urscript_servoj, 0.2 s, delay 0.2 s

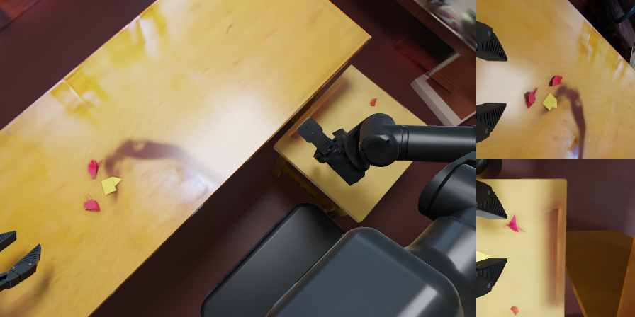R joints 27 -53 16 -122 -81 44 -66, 222 -367 -134, 23 -33 -91, -1 -94 34, 54. L joints -30 56 -15 -79 13 18 -81, 505 344 113, 24 -66 -71, -94 -34 0, 56. Camera 198 21 904, 16 -16 -97, -69 -72 0
servoj([0.4651, -0.9300, 0.2769, -2.1267, -1.4219, 0.7624, -1.1499]) # right
rq_move(128) # right
servoj([-0.5162, 0.9791, -0.2596, -1.3720, 0.2266, 0.3213, -1.4179]) # left
rq_move(122) # left

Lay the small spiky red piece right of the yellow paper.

servoj([0.5469, -0.7574, 0.1326, -2.0723, -1.5037, 0.5736, -1.2086]) # right
rq_move(119) # left
